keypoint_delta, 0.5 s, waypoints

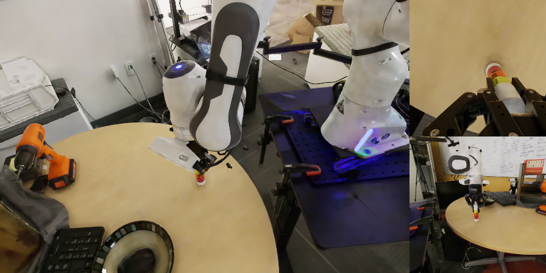R -74 568 432, 0 100 0, -81 0 58, 30. Camera 641, -7 70 71, 100 9 0

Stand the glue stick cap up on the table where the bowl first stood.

R500477500476501517524501482
